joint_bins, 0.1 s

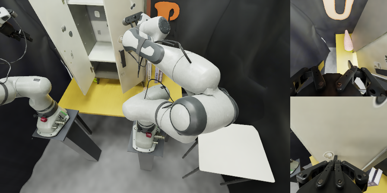R joints 42 -62 -25 -167 13 159 -42, 387 -145 632, 54 65 -53, 77 -64 0, 0. L joints 11 -51 25 -152 6 128 27, 347 541 585, 48 -2 -88, -1 -100 2, 88. Camera -384 -383 1105, 59 9 -80, 15 -99 0

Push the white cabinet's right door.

130 138 135 130 131 138 135 0 128 128 128 128 128 128 128 255
